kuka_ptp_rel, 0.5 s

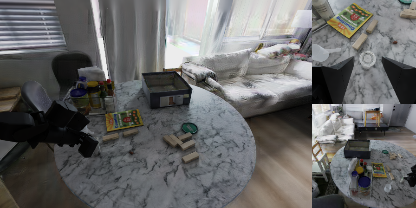R joints -16 78 39 -9 -10 -11, 346 -66 97, 68 -1 -73, -2 -100 -1, 54. Camera 136 -512 561, 69 46 -56, 57 -82 3

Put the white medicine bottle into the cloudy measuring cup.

PTP_REL {A1 0.29, A2 1.79, A3 -0.93, A4 2.76, A5 0.19, A6 0.21}
GRIP(54.1)
